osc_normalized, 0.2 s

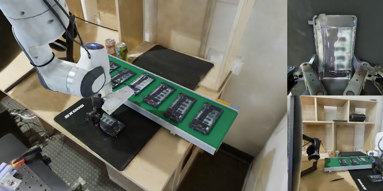R 440 -13 12, -4 0 -100, 100 1 -4, 76. Camera 102 -468 646, 60 44 -67, 59 -81 -1

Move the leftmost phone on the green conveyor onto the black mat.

[0.001, 0.002, -0.001, -0.001, 0.000, -0.006, 0.19]
